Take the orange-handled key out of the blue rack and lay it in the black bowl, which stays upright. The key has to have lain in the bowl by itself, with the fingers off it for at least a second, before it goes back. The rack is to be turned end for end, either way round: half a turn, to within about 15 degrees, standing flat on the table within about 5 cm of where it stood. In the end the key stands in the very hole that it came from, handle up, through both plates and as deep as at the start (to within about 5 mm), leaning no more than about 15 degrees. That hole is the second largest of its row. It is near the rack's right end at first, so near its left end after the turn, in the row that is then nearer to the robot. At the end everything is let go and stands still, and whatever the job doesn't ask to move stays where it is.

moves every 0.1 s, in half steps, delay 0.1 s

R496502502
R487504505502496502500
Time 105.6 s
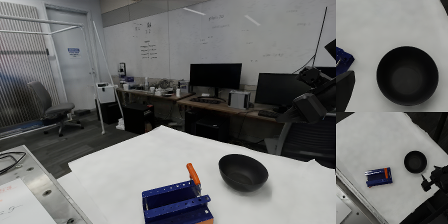C519 R579547359451566557577501564087

R475510511504494502500
R462516518506492505500
R449522521505488507500
R441528524505484507500
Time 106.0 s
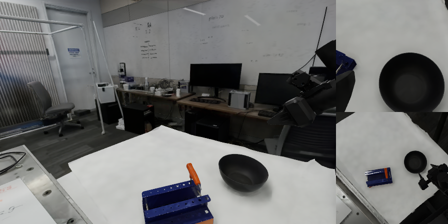C519 R572550362446563557573501568087

R433534525507482507500
R427538522509482509500
R425542520511480511500
R426548514511478511500
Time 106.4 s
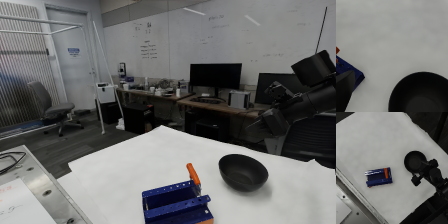C519 R558558367436556553564501577087

R425552508513478511500
R427554502513478511500
R432552495515476512500
R437554487515476512500
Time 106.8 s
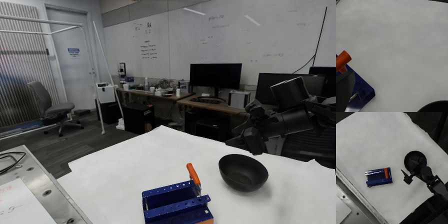C519 R543569368424546546551499586087

R443552484515476512500
R452554479513478511500
R459548473513478511500
R465544468513480509500
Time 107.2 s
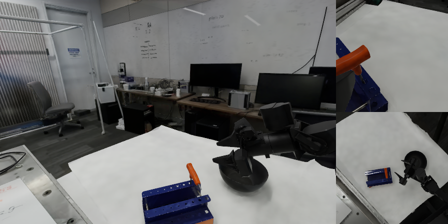C519 R533580364414536537538494592087

R473540467513480509500
R477538467513482509500
R483532470511484509500
R489526473509488507500
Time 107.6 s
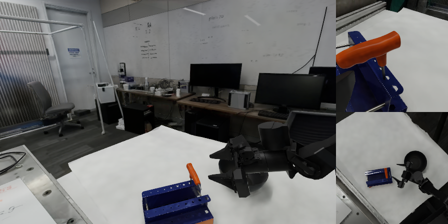C519 R528588358408527529526488596087

R492520477508490505500
R494514481506492503500
R497506490504496502500
R498502496
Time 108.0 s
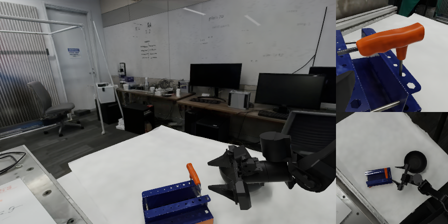C519 R527591354406524525521485596087

hold
hold
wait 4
R488504501500500504492
R477504506499500506492
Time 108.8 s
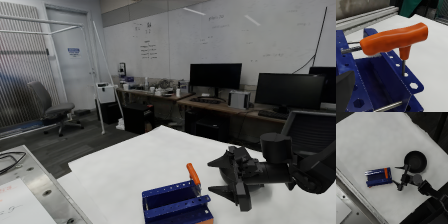C519 R526591354406523524521485596078

R473506505499500506484
R477506506500500504492
R479506506500500504484
R481506504500500504484
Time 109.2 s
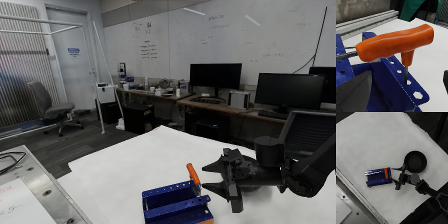C519 R521592355405520524522486597063

R483504504500500504484
R486504502500500502489
R485504504500502502486
R488504503500502504492
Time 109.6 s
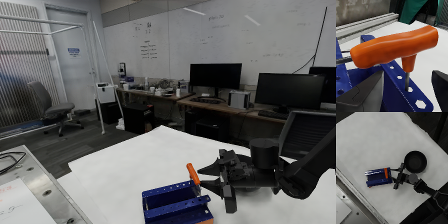C519 R518593356405518525523486596027

R490502503500500504510
R490502503500500502492
R490500501
R490500501
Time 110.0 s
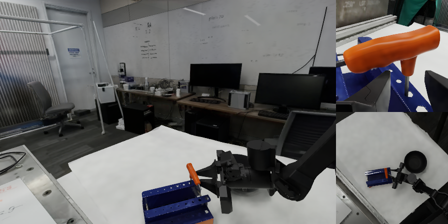C519 R516594356405516525523486596024

R492500501
R492502503
R492502503
R492502501
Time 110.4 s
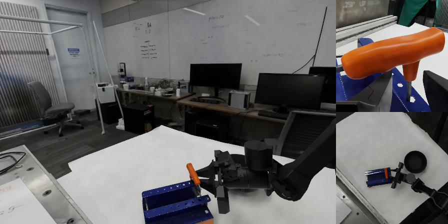C519 R515594357405516525523486596025

R494502503498500500493
R492502501500500500493
R490500501
R490502501
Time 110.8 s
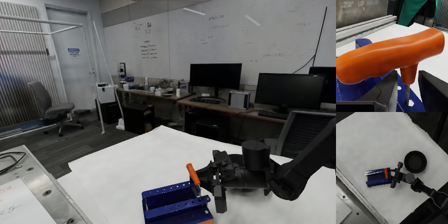C519 R513594357405517525523487596019

R492498503
R498502502498500500488
R500500500498500500492
R500500498500500500492
